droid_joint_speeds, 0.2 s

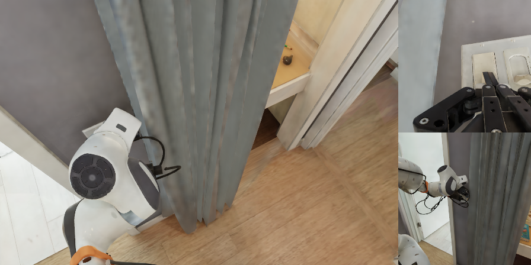R joints -8 -26 17 -144 -8 159 22, 555 76 1191, 68 -6 -73, 9 100 0, 0. Camera 138 -7 1857, 44 -17 -88, -35 -94 0

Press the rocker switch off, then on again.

[0.10, -0.23, -0.07, -0.21, 0.07, 0.01, -0.06, 1.00]
